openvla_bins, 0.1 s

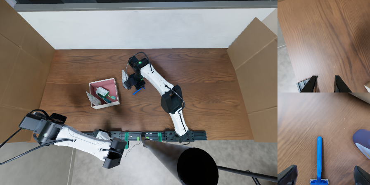R -32 -44 842, -27 47 84, -61 -76 23, 57. L -440 160 622, -53 9 84, 32 -90 30, 19. Camera 907, 0 -32 -95

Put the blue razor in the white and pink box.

128 129 131 128 128 128 155 128 128 128 128 128 128 53
